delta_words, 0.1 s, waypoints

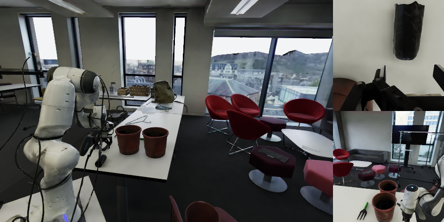R -464 633 1115, 0 100 3, -100 0 -2, 74. Camera 735, 1 28 96, 100 -3 0

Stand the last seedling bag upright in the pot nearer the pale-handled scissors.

R left 4 down 17 tipnear 2 cw 2 close 1
